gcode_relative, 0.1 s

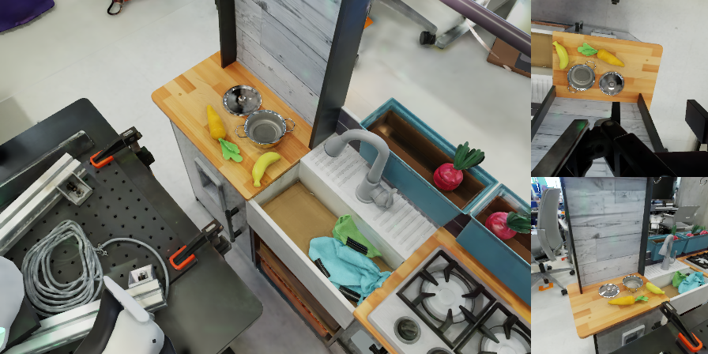R 466 168 520, 4 10 -99, -20 98 9, 64. Camera 248 -392 881, 30 37 -88, 78 -63 0

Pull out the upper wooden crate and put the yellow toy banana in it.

G91 G1 X3.0 Y-4.3 Z-10.6 A1.4 B1.4 C-2.8 S34.3
